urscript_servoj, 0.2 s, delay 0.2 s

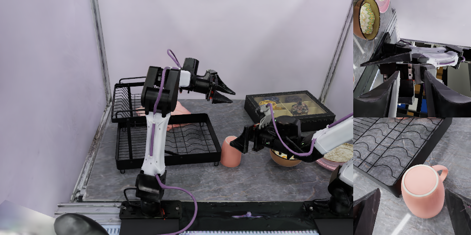R joints 58 72 19 43 16 12, 223 -16 135, 73 66 -18, 64 -75 -17, 84. L joints -18 110 86 -16 72 -50, 349 13 244, -7 -98 -20, -2 -20 98, 30. Camera -625 226 790, 83 -1 -55, 0 -100 0
servoj([1.0052, 1.2652, 0.3285, 0.7491, 0.2714, 0.2163]) # right
rq_move(0) # right
servoj([-0.3125, 1.9261, 1.5009, -0.2849, 1.2519, -0.8760]) # left
rq_move(165) # left

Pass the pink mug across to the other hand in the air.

servoj([1.1195, 1.3675, 0.3254, 0.7942, 0.4887, 0.1053]) # right
servoj([-0.3131, 1.9341, 1.5036, -0.2971, 1.2455, -0.8732]) # left
rq_move(164) # left
